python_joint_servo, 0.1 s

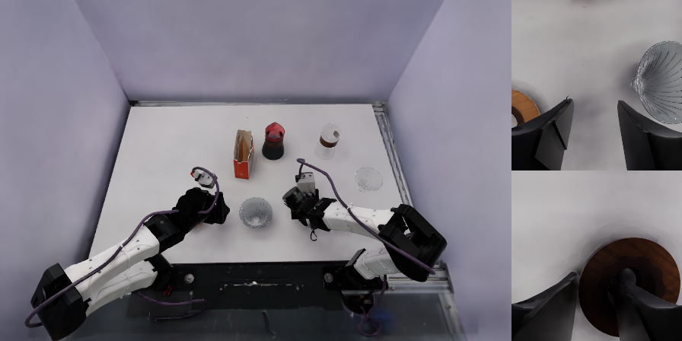R joints 46 81 33 -16 32 36, 234 -163 21, 65 -8 -76, 1 -99 12, 34. L joints -44 49 25 -12 -10 -29, 206 123 103, 69 -43 -58, -31 -90 30, 46. Camera -164 13 953, 51 -1 -86, -1 -100 0
right.servo_j([0.799, 1.407, 0.578, -0.278, 0.560, 0.623])
right.gripper.move(0.034)
left.servo_j([-0.771, 0.854, 0.433, -0.214, -0.167, -0.503])
left.gripper.move(0.046)

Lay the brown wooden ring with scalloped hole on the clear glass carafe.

right.servo_j([0.748, 1.355, 0.666, -0.422, 0.535, 0.571])
right.gripper.move(0.000)
left.servo_j([-0.869, 0.818, 0.399, -0.330, -0.525, -0.711])
left.gripper.move(0.048)
